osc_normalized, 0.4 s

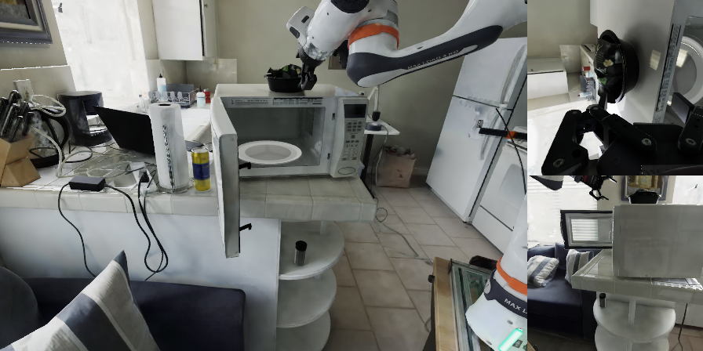R 634 -164 387, 56 -70 -45, -29 34 -89, 87. Camera 288 680 440, 44 -80 -41, -87 -49 2

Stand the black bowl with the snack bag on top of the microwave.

[-0.003, 0.004, 0.001, 0.000, 0.000, 0.000, -0.99]
